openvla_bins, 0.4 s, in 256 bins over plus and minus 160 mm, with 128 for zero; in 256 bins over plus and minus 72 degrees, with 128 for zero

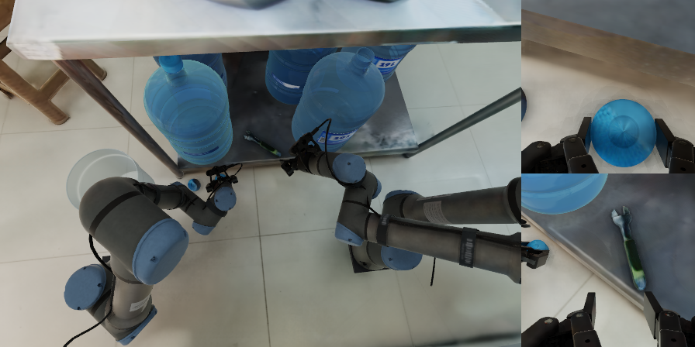R 99 -58 873, -45 -15 88, 70 -67 24, 45. L -187 30 1098, -22 -20 95, 93 -33 15, 57. Camera 1089, 5 -28 -96

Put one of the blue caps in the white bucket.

128 128 128 128 128 128 131 125 124 100 127 128 127 50
